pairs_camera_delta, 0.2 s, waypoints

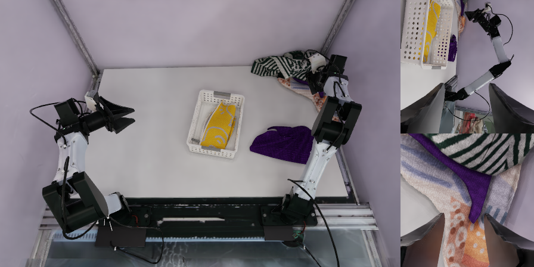R 540 -223 1108, 11 -28 95, 88 -42 -22, 43. L -247 -66 849, 75 -45 48, 19 -56 -81, 50. Camera 953, -3 -50 -87

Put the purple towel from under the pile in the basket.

R: position x=+7 y=-3 z=-1 rotation rx=+0.7 ry=+1.6 rz=+0.8 grip=+1 | L: grip=+1
